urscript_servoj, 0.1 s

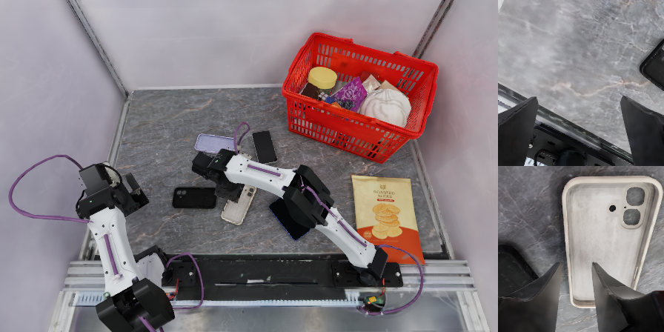R joints 60 141 122 -70 17 83, 249 106 27, 26 -11 -96, -39 -92 0, 30. L joints 30 50 44 -55 0 -5, 166 399 134, 42 25 -87, 57 -82 4, 82. Camera -155 11 968, 49 3 -87, 1 -100 -3
servoj([1.0502, 2.4587, 2.1335, -1.2172, 0.3000, 1.4511]) # right
rq_move(162) # right
servoj([0.5201, 0.8718, 0.7701, -0.9549, -0.0082, -0.0867]) # left
rq_move(3) # left

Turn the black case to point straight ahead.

servoj([1.0479, 2.3884, 2.1236, -1.2099, 0.2978, 1.4417]) # right
rq_move(161) # right
servoj([0.2619, 0.9876, 0.7546, -0.8996, -0.0365, -0.6571]) # left
rq_move(0) # left
